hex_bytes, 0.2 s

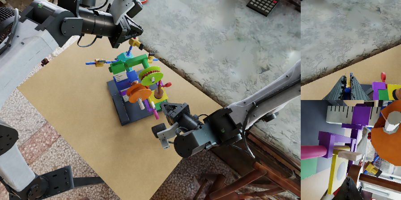R 32 585 214, -63 35 69, -25 -94 26, 0. L -44 432 389, 75 58 31, 39 -2 -92, 8. Camera 709, -2 93 37, 100 2 0

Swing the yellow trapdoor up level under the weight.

7D67BC7B28287E379EFFF800800800800800800F31
